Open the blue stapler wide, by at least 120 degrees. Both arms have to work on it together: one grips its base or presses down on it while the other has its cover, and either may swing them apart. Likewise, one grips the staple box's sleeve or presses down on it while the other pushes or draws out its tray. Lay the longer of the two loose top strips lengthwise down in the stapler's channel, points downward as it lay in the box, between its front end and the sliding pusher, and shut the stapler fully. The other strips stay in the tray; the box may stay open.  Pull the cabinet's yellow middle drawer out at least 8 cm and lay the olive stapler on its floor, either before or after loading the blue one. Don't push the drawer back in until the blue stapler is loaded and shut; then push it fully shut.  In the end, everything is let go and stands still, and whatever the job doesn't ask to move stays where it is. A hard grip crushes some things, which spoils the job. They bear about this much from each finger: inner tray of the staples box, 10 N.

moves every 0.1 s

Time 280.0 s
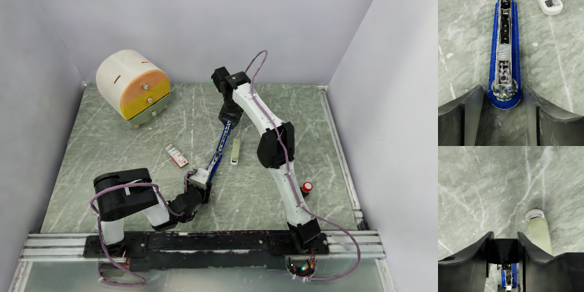C558 R521717410513596524591498460027 L498733356535530589593501462041

L504502501499501501460
L501503500499501502464
L501502500499501501464
L501502499499501501464
L500502499
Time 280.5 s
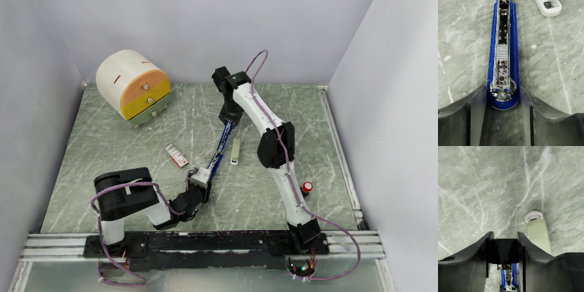C558 R521717410514596525591497459027 L498733357536530589593501462037

L500502499
L500502499
L500502499
L500502499
L500502499
L500502499
L500502498
L500502499
L500502499
L500502499
L500502499
L500502499
R497495494500499500500 L500502499
R495490489499497500500 L500502499
R492483483498497500500 L500502499
R489476477498497501500 L500502499
R485469468498497501500 L500502499
R481465460497497502500 L499502499
R478465452496497502500 L499502499
R476471450496498502500 L499502498
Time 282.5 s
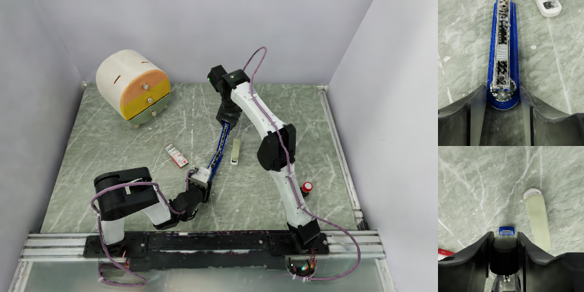C558 R518709402513596524592497462028 L498733357536530588593501462037

R477480450496500502500 L499502498
R478487451496501502500 L499502498
R478494452495501503500 L499502498
R477499452495500503500 L499502498
R478505453495500502500 L499502498
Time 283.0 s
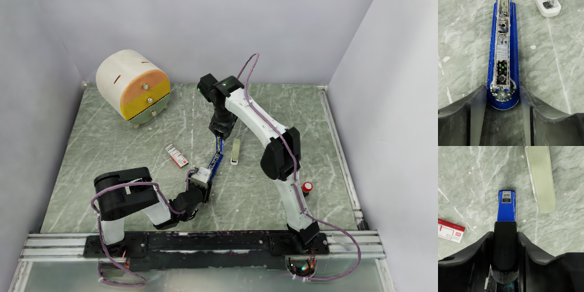C558 R512705388512597521592498461028 L498733357536530588592501462037

R477509453495500502500 L499502498
R478515454495500502500 L499502498
R479519457495500502500 L499502499
R481524460496500503500 L498502499
R482527463496501503500 L498502499
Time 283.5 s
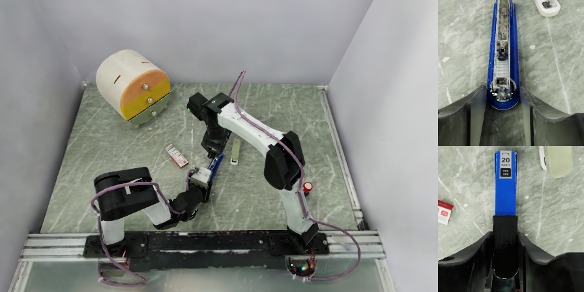C558 R505711372511598517593497462028 L499733357536530588592502461037

R483530467496501503500 L498502499
R484530472496500503500 L498502499
R488523479497500503500 L498502499
R489523483497499503500 L498502499
R491521485498499503500 L498502499
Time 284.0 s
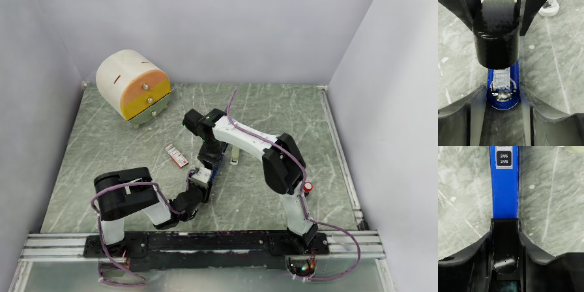C558 R502721365510599514592497461028 L499733357537530588592502461037

R492519487498499502500 L497502499
R493519487498499502500 L497502499
R493517489 L497502500
R494517489498498501500 L497502500
R494515490 L497502500
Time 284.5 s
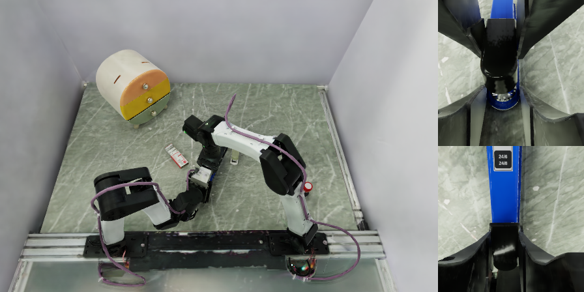C558 R502726363508599514592498460028 L499733357537530588592501461037

R495514490 L497502500
R495516490498498501500 L497502499
R495517490498498501500 L497502500
R495516490497498500500 L497502499
R496513491497498500500 L497502500
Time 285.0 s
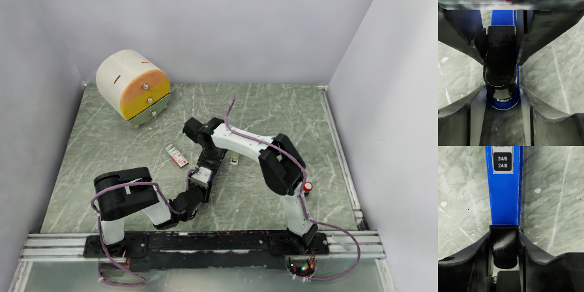C558 R501728363508599514592498460028 L499733357537530588592501461037

R496512491498498500500 L497502500
R496512491497498500500 L497502500
R496512491497498500500 L497501500
R496512491497498500500 L498501499
R496512491497498500500 L498501500
R496511491 L498501500
R496510492
R497508492
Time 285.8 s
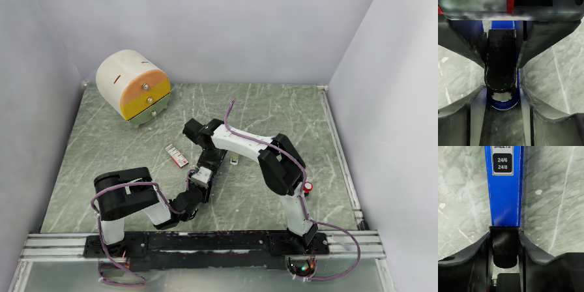C558 R501729363507599514592499460028 L499733357537530588592501461037

R497507492
R497507493
R497506493
R497504493
R498503494
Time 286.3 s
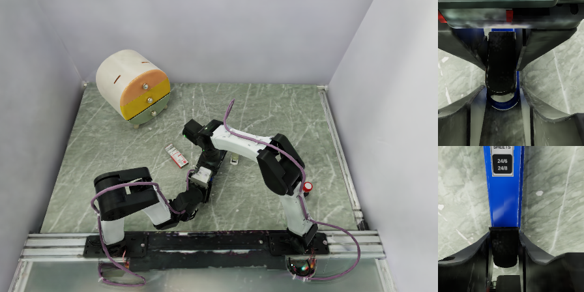C558 R501730363508599514592498461028 L499733357537530588592501461037

R498503494
R498503493
R497503494
R497503494
R497503494
R498503494
R498503493
R497503494
R499503497498499500504 L499501499500500501504
R500503500
R500503500
R500503500
R500504500
R500506500
R500508500
R500510500
R500510500 L498501500500499500516
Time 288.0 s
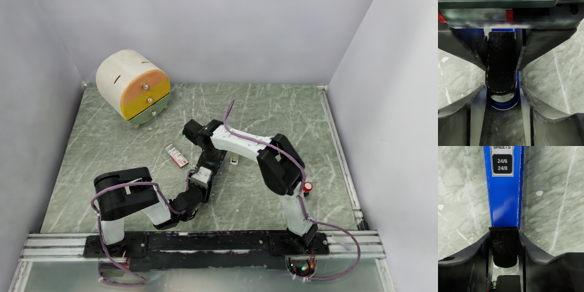C558 R501730363508599514592498461028 L499733357537530588592501461037

R500510500 L498501500500499500516
R500509500 L498501500500499501513
R502509501 L498501501
R502509502 L498501501
R503509502 L498501501
R503509502 L498501500
R503509502 L496499495
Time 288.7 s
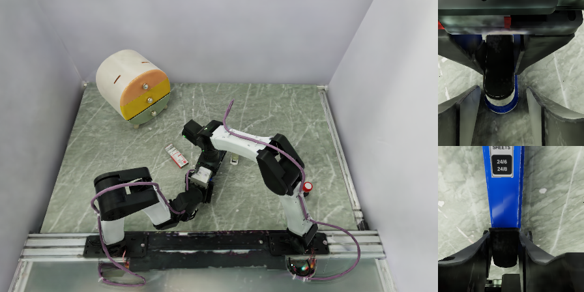C558 R500730362506599513592499462028 L499733357536530588592501461052

R503509502 L493498490
R503506502 L490487481
R503503502 L489477474
R504502506 L487465477501499499500
R504500510 L486454485502496496500
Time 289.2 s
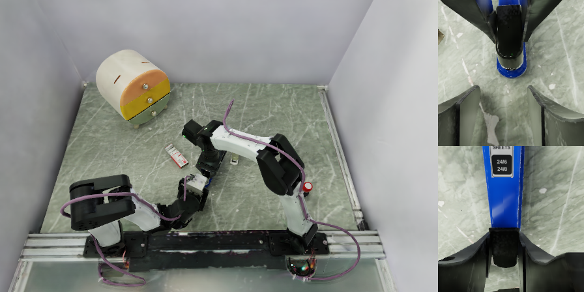C558 R500730362506599512592499462028 L492730348534536587592508461052

R505500512 L491452495503494492500
R507499522502501498500 L494458503503493491500
R510497533505502496500 L497466507502493492500
R513497546508503495500 L499467510502493492500
R515496556512504494500 L503460514504493489500
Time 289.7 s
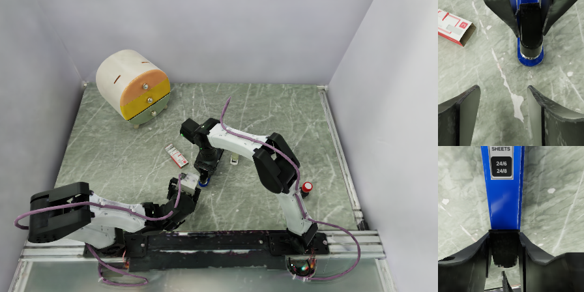C558 R498731363506599509594498465028 L483725346526540588593513466052

R519495565516506493500 L507452517505492485500
R524494572520507491500 L509448519506492484500
R527493578523507489500 L509448520506492484500
R528493569521507489500 L512453517506493484500
R530492572523507489500 L512454518507493484500
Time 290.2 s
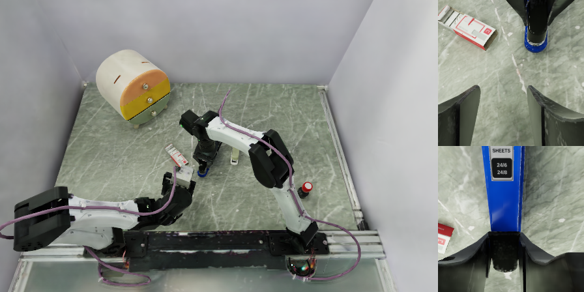C558 R497731374507599516593499465028 L478720349519541589595514474052

R532491574523507488500 L511454519507493484494
R531490568522507489500 L513455518507494484494
R532490574523508488500 L512451520508493483491
R534490574521509489500 L512450521508493483495
R532490567519508489500 L513453519508493483500
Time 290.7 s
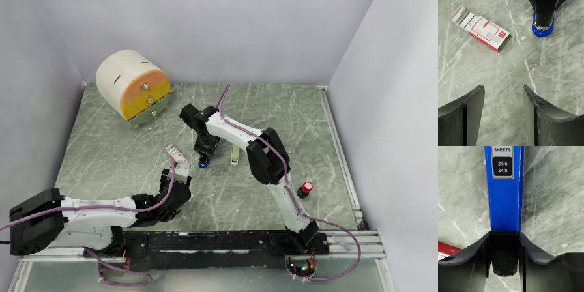C558 R498731385510596525593499464028 L474717351513541590597515480042

R534489568518509490500 L512451520508493483500
R535489565515508490500 L511452521508493483500
R536488567514508491500 L508451524508491483500
R537489563512508491500 L508451526509490483500
R538488554511508491500 L509453527509491483500
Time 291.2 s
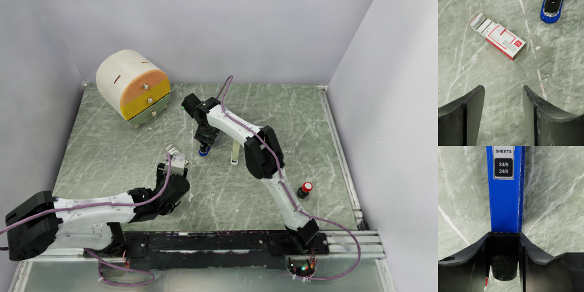C558 R498732397511595530593501462027 L471714355506542591598515487042

R537488543510508490500 L508454527509490484500
R535488533509507490500 L507455528510490484500
R535488529509507491500 L508456528510491484500
R535488528509507491500 L507458528510491485500
R535488528509507491522 L507460529510490486500
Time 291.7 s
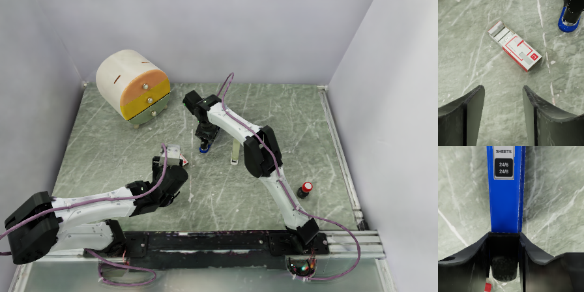C558 R499732401512594531592501462029 L466711360495542591599514498042

R535488528509507491522 L509460530510490486500
R532488526508506491517 L509461531511490485500
R522488519507504493500 L508461531511490485500
R508474506506501495500 L507461531511490486500
R499463494504500496500 L508460532512491486500
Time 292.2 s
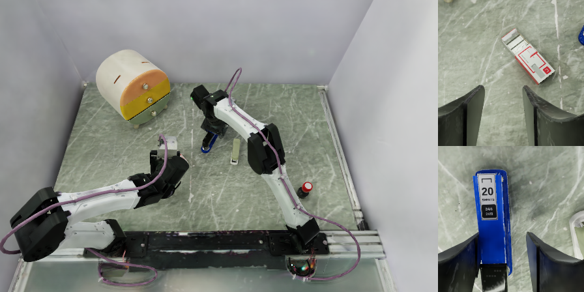C558 R508729408520591536590498456048 L462710365486543589599514509042

R496465491 L511461528512493486500
R495461486 L505463537512489487500
R495463480500498499500 L500463546513484487500
R496466479 L499462550513482487500
R505461480501497500500 L499463551514482487500
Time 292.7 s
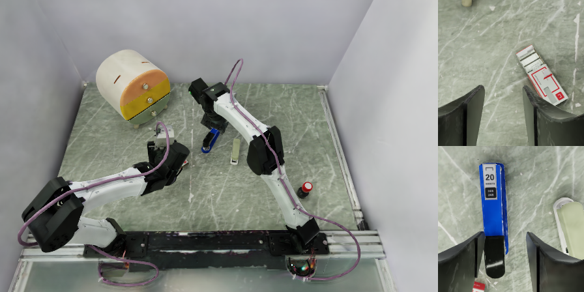C558 R508719407522590537590496457048 L457710373474544586596515522042

R514455481502495501500 L499463552514482488500
R521452481503494501500 L499463553514482488500
R527449485506492503500 L499464556514481489500
R530453490507491504500 L500465556514480490500
R533461492507491504500 L501466557514480491500
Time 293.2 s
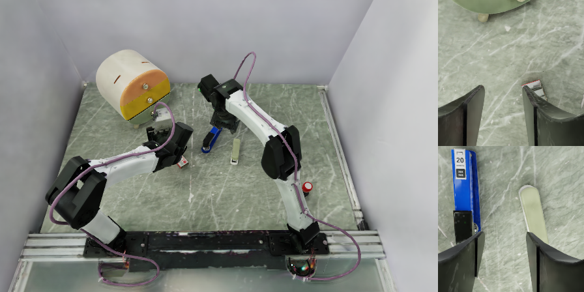C558 R519706398522590538593493463048 L452708388455544577589515544042

R534469494507490504500 L501468559514480491500
R533476493507488504500 L500470559514480492500
R531480491507487505500 L500471559514481493500
R530483492507486506500 L493472558514484493500
R529484494508486506500 L486472555514488494500
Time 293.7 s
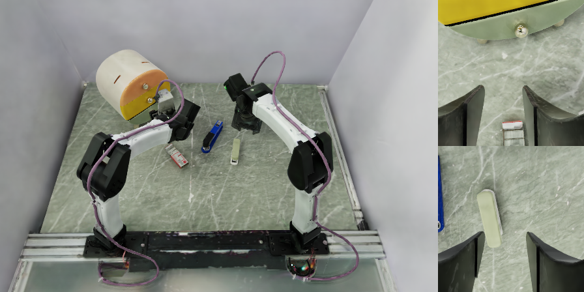C558 R537701394519589542596492473048 L449708405440545566578514561042

R528487494508486506500 L479472555514491494500
R515489498507488506500 L487470545514494494500
R516492497507488505500 L499470537515498494500
R519494496507487505500 L510470528515500494500
R526497491506486505500 L514470526515501494500
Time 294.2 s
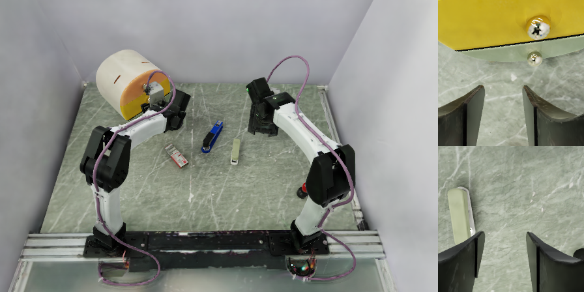C558 R550701390514588545598493483048 L441708411434544561572515567042

R532496492508486505500 L515470526515501494500
R530495495509485506500 L514470525515501494500
R525498495509485505500 L513473523514501494500
R513497499508487505500 L511480518512501495500
R507499501508487505500 L508486513510501496500
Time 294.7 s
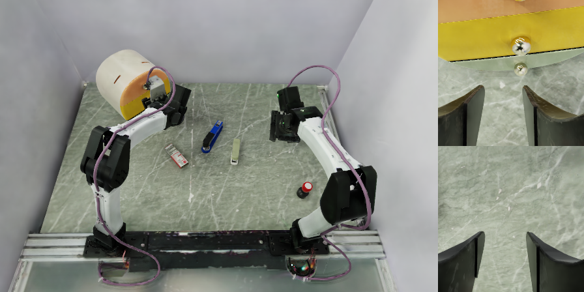C558 R566702386509587549600494492048 L443703416436541565573508567042

R504499502507488505500 L506490509507500497500
R506501501507489505500 L503493506505500497500
R506500502507491504500 L501496503503500498500
R502498503507492504500 L500497501
R498497503507492504500
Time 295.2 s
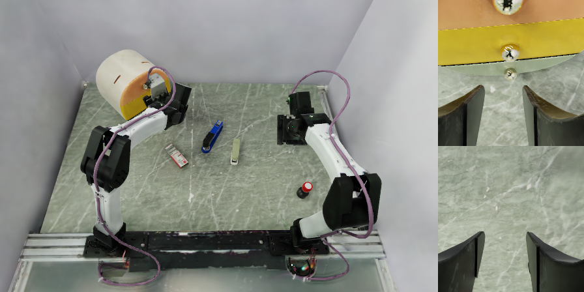C558 R571704384505586550600494499048 L444701418437539567574503567042

R498497504507493505500
R498497503507494505500 L499500498
R499497503507494505500 L499500498
R497497503507494505500 L499500498
R495496504506495505500 L498500498
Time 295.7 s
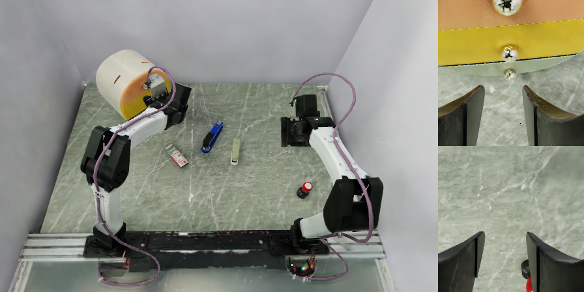C558 R575705383503586551600495502048 L445701418437539567574502567042

R492495505506495504500 L499500498
R491495505506496504500 L499500498
R490495505506496504500 L499500498
R490495505506497505500 L499500498
R490495505506497505500 L499500498
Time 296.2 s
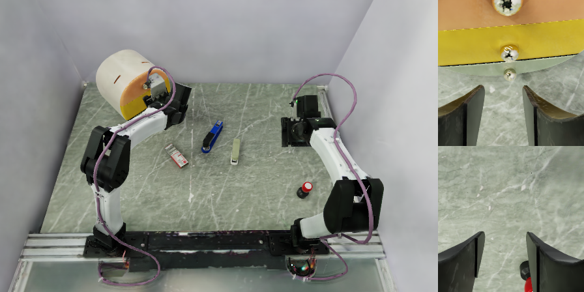C558 R575705383502586552600495504048 L445701418437539567574502567042

R491495504505497504500 L499500498
R494495504504498503500 L499501498
R496498503 L499502499
L499503499
L499503499
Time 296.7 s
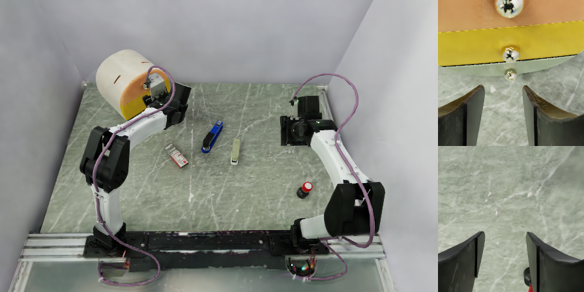C558 R573703385498583556600499506048 L444700418437539567574502567042

L499503499
L500503500
L500501500
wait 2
L497501510500496500500
L495501517500494500500
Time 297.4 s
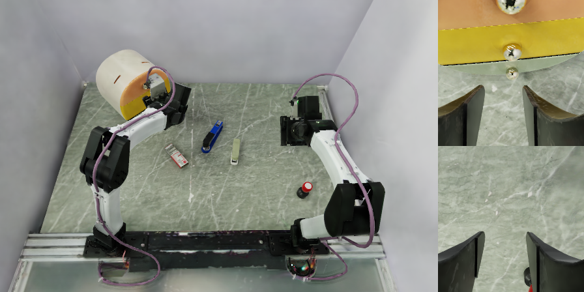C558 R572703385498583556600499506048 L444700418437540567574503567042

L495500521501493500500
L493503522501493500500
L489507517499493501500
L488506515500494502500
L490504513500495502500
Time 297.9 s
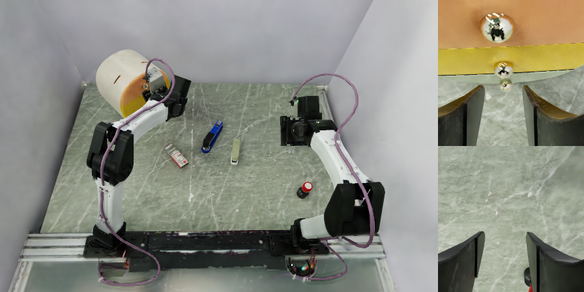C558 R572703385498583556600499506048 L442700423434541564570502571042

L491503512501496502500
L492502513501497502500
L492502514501497502500
L491502515
L493502514
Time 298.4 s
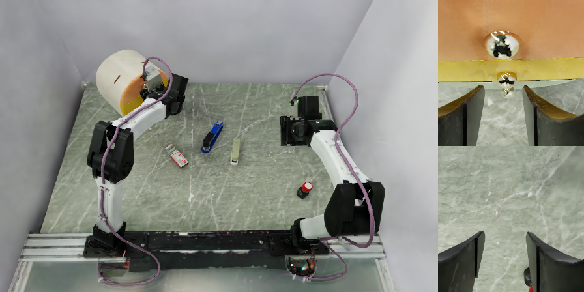C558 R572703385498583556600499506048 L440700425433540562569503572042

L496502512
L499502511
L500502511
L500502511
L500502511
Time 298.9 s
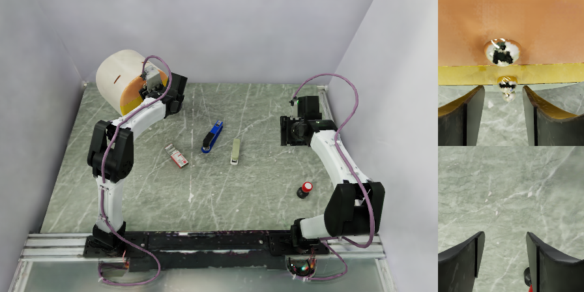C558 R572703385498583556600499506048 L439701426433540562569503573042

L500502509
L498501505
L498498502
L498496501
L499496500
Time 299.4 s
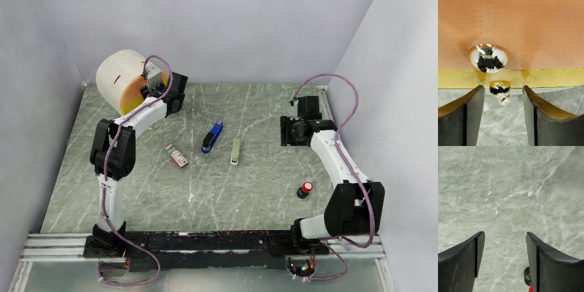C558 R573704384498583556600499506048 L439701428432539562568503573042

L499498499
hold
hold
hold
L500501499500500500494
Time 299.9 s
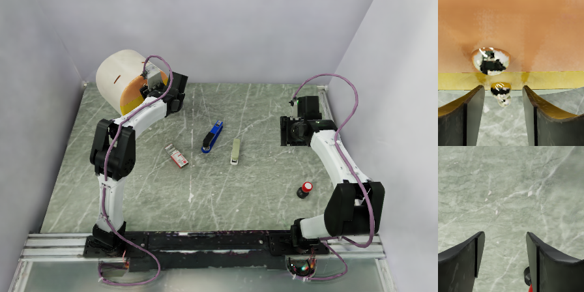C558 R573704384498583555600499506048 L439701428432539562568503573041

L500501499500501500494
L500501499500501499487
L500501499499501500487
L500502498499500500487
L500502498499501499487
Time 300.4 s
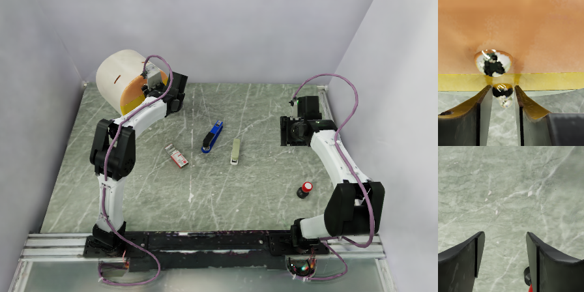C558 R573704384498583555600499506048 L438701428431538562568504574023

L501502499500501499487
L502502499500501498488
L502502499500501498494
L502502499500501499494
L507502494500501499494
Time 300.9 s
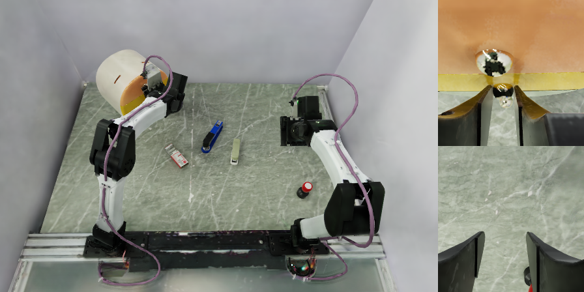C558 R573704384498583555600499506048 L438701428431538562568503574023

L512502489499501499504
L522503479
L530503469
L530503469
L533503466
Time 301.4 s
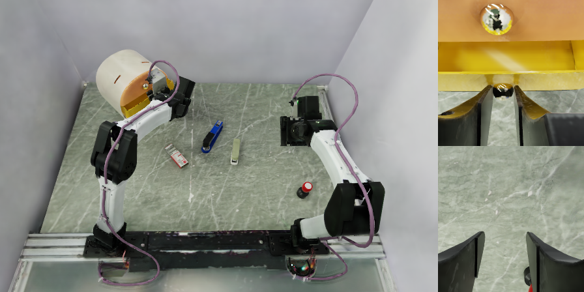C558 R573704384498583555600499506048 L444701423431538562568502574023

L532503467
L530503468
L527503471
L523502475
L520502478
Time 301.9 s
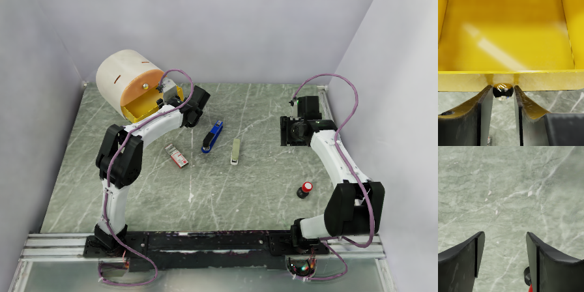C558 R573704384498583555600499506048 L454701413431537563568502573023

L517502481
L514502484
L511502487
L509502489
L508502490
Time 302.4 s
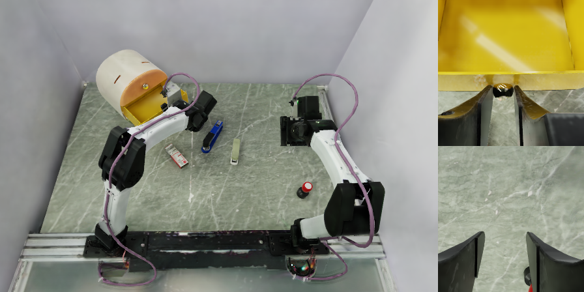C558 R573704384498583555600499506048 L458701409432538563568501573023

L509502490
L509502491
L507502493
L504502495498499502500
L503502497498499503500
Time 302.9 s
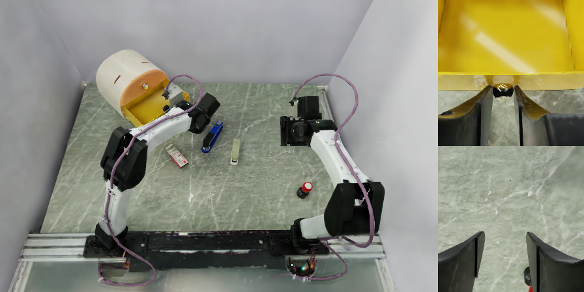C558 R573704384498583555600499506048 L460701407433539563568500573023

L503501498499499503500
L503501498498500503500
L502502498498500503500
L502502498498500503500
L501501498498500503500
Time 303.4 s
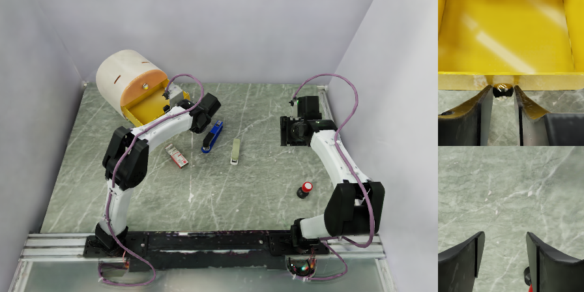C558 R573704384498583555600499506048 L461701406432540562567500574023

L501501499499501503500
hold
hold
L500502498
L500501498
L499502499
